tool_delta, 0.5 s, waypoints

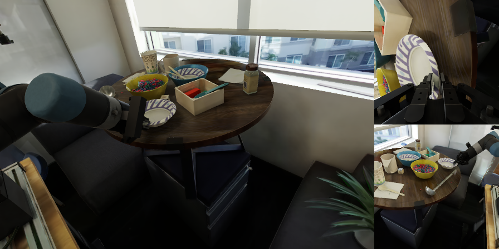R -170 320 451, 22 72 66, -23 70 -68, 13. Camera 361, -7 60 80, 99 11 0

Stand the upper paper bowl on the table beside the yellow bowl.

R499506506500500500509
